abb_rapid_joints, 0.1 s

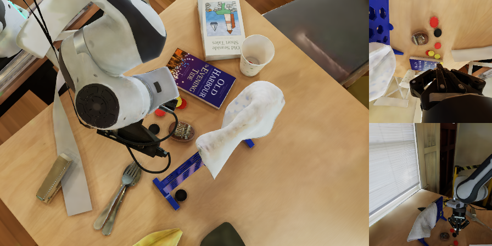R joints -4 14 12 -139 40 144 -133, 456 136 132, -8 42 -91, -96 -28 -5, 4. Camera 687 -45 941, -16 20 -97, 77 64 0
MoveAbsJ [-3.8,13.6,12.2,-138.9,40.1,144.0,-132.8], vmax, fine, tool0;
g_MoveTo 3.6;

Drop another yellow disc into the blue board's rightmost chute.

MoveAbsJ [-5.5,21.2,13.5,-134.5,49.3,144.1,-139.2], vmax, fine, tool0;
g_MoveTo 44.3;
